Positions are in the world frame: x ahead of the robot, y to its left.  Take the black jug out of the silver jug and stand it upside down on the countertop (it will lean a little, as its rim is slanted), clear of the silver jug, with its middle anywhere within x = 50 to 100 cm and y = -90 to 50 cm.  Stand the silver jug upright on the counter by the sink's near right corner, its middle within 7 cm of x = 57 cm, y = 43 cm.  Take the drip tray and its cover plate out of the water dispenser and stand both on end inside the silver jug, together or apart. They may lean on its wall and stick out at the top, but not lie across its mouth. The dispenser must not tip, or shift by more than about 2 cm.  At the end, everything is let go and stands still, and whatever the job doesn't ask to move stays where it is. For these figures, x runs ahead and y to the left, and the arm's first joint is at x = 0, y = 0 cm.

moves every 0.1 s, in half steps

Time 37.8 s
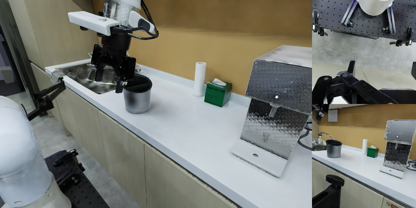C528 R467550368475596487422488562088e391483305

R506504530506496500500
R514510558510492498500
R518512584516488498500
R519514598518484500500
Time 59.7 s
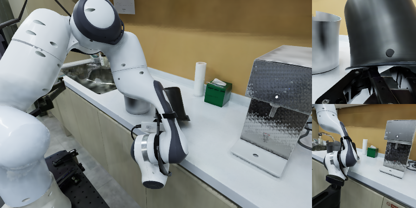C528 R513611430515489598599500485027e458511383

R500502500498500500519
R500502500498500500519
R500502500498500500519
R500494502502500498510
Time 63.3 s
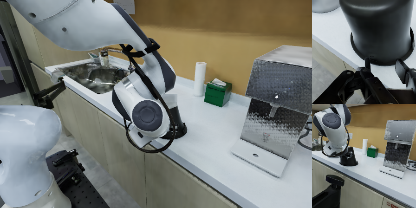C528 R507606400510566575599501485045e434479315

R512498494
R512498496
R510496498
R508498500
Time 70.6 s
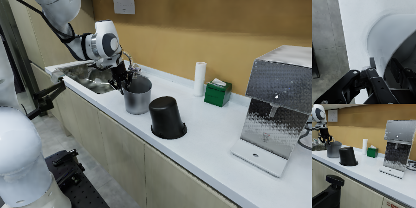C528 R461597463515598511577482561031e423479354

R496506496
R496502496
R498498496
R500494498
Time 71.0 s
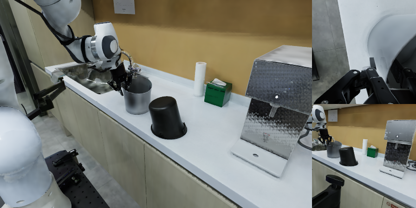C528 R461598463515598512578481560031e423478354

R500494498
R500494498
R500496496
hold
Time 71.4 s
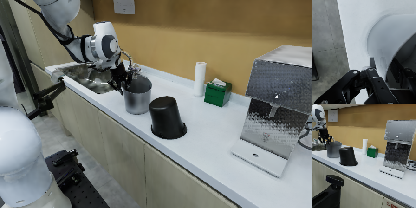C528 R461597463515598513578480559031e423478353

hold
hold
hold
hold
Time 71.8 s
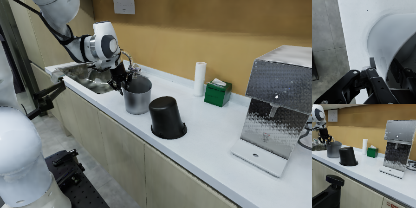C528 R461597463516598513578480559031e423478353

R500500502498500500469
R500500502498500500469
R500500502498500500473
R500500502498502500483
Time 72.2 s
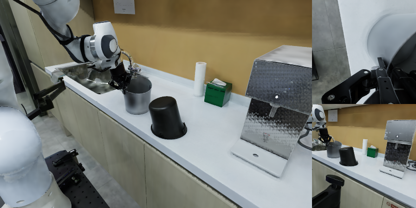C528 R461597463516598512578480559006e423478353

R500500502498502500493
R500500502498500500495
R500500502498500500495
R500500502498500502495
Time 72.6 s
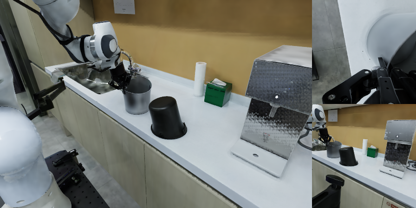C528 R461597463516598512578480559005e423478353

hold
hold
hold
hold
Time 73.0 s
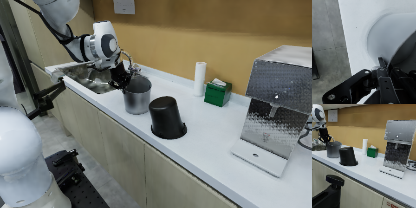C528 R460597463516598511578480559005e423478353

R490478514500490502495
R478452526500482502495
R462452542502466502495
R452456556504454502495
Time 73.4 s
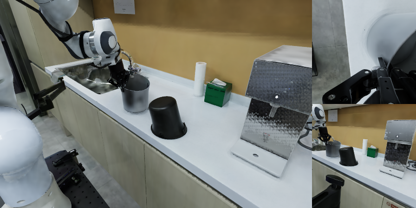C528 R458594465514598511572482567005e422478354

R444466564506446500495
R442478566506444502495
R440484570504442502495
R442484574504442504495
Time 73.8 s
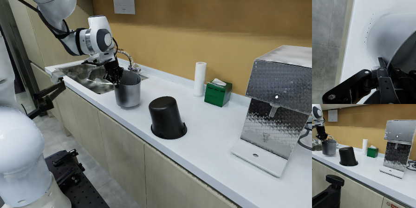C528 R449592473511598514551482584005e423479356

R444484576506442504495
R446484574506444504495
R460482558506458504495
R464488552506464502495
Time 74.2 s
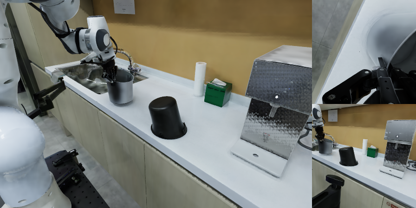C528 R442593480506598516529482594005e425481361

R468492546506468502495
R468494544504470502495
R474492540506474502495
R482496532506482502495
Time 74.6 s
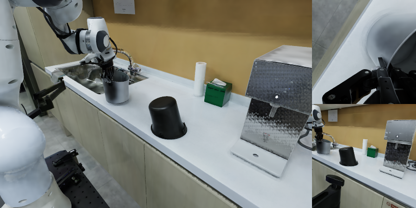C528 R438595484504599517517483597005e427483364

R492496524506490502495
R496498520506494500495
R498498518506494500495
R498502516506494500495
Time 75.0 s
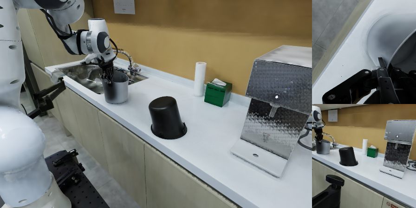C528 R438596485503599516515483597005e428484366

R498508514506496500495
R498510514506496500495
R498510512506496500495
R498510512506496500495
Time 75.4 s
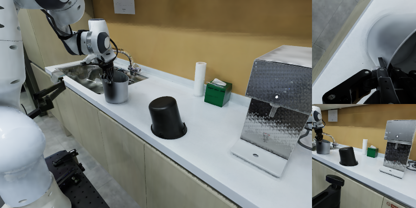C528 R437596486502599517515483597005e428484366

R498508510506496500495
R498508510506496500495
R498508508504496500495
R498508508504496498495
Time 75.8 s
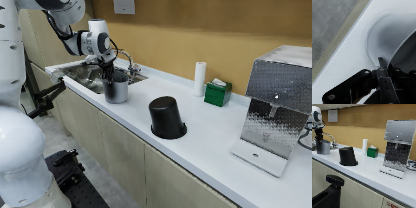C528 R437596486502598518515482597005e428484366

R498506506
R498504504
R498504500
R498502496
